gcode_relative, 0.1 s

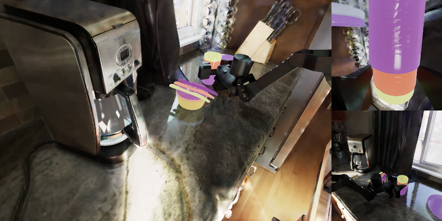R 544 -169 104, 84 -53 6, 53 85 1, 67. Camera 189 547 420, 52 -60 -61, -75 -67 2

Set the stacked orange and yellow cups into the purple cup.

G91 G1 X0.0 Y0.0 Z-0.8 A0.4 B-0.2 C-0.3 S26.8
